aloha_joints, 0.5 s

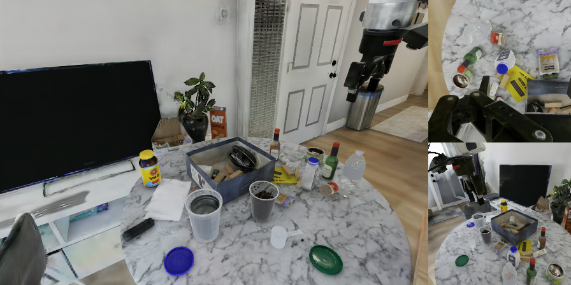R joints -9 -35 1 -142 -9 114 9, 389 -86 433, 6 -18 -98, 24 96 -16, 88. Camera 264 587 589, 65 -61 -46, -69 -72 -3
[-0.159, -0.603, 0.022, -2.483, -0.158, 1.988, 0.152, 1.00]

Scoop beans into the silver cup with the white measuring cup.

[-0.102, -0.602, 0.023, -2.593, -0.176, 2.114, 0.043, 1.00]
